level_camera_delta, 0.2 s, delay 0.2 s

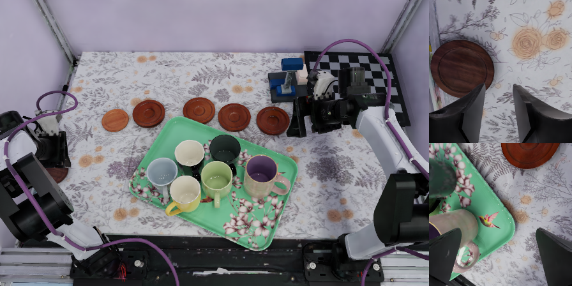R 223 792 510, -50 75 44, 86 33 40, 89. L -470 882 460, 3 89 46, 100 -3 -1, 31. Camera 948, -2 86 51, 100 2 0

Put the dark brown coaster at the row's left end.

R500500500500500500500 L489510503503500502501
